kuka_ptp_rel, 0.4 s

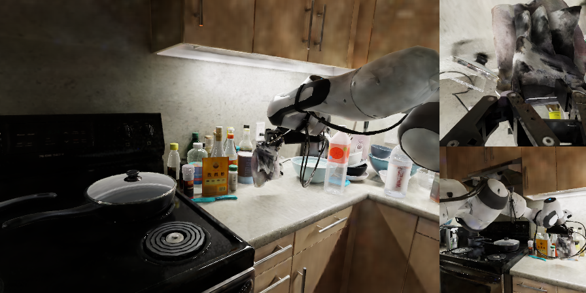R joints -3 61 -36 -54 47 151 -20, 878 -351 224, 66 -26 -70, 37 93 0, 45. Camera 275 438 409, 75 -63 -20, -63 -77 3

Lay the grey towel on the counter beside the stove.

PTP_REL {A1 0.07, A2 0.14, A3 -0.13, A4 0.13, A5 0.12, A6 -0.03, A7 0.06}
GRIP(7.5)
